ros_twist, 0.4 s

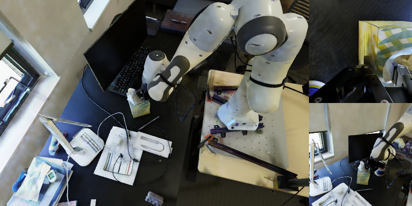R 497 12 111, 16 10 -98, 84 50 19, 31. Camera 340 475 1015, 10 -44 -89, -98 -22 0

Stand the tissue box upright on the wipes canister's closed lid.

twist: {linear: {x: 0.001, y: 0.001, z: 0.001}, angular: {x: 0.00, y: 0.00, z: 0.00}}
gripper: {position: 0.031}
